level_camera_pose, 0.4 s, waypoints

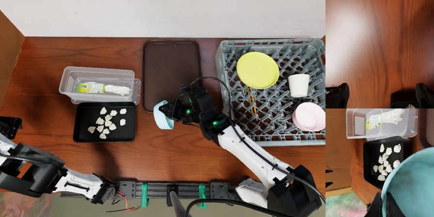R -6 712 251, -80 51 31, 54 84 1, 4. L -535 720 150, -12 99 0, 9 1 100, 65. Camera 903, -1 94 34, 100 1 0
R499678313420551531554584501004 L366680287488599500509501600065

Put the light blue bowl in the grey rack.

R537669315445575537584548526000 L366680290488599500509501600065
